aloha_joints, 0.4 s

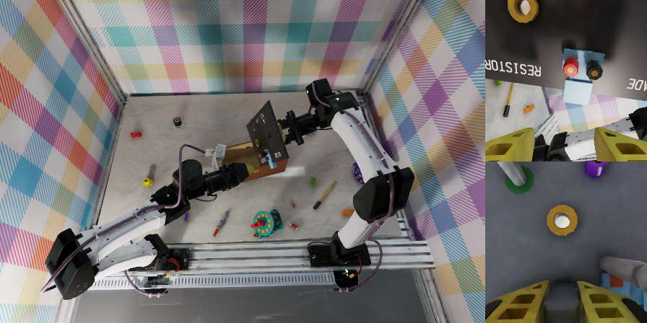R joints 16 97 97 -72 -64 82, 290 -68 305, -11 91 -41, -85 -30 -44, 18. L joints -48 57 35 15 20 -67, 197 0 269, 37 -92 -14, -27 -24 93, 41. Camera -162 21 959, 49 -1 -87, -2 -100 -1
[-0.842, 1.003, 0.606, 0.261, 0.347, -1.170, 0.41, 0.275, 1.686, 1.701, -1.255, -1.125, 1.432, 0.18]

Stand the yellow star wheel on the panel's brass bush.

[-0.663, 1.109, 0.698, 0.037, 0.244, -1.135, 0.41, 0.320, 1.763, 1.792, -1.304, -1.015, 0.972, 0.00]
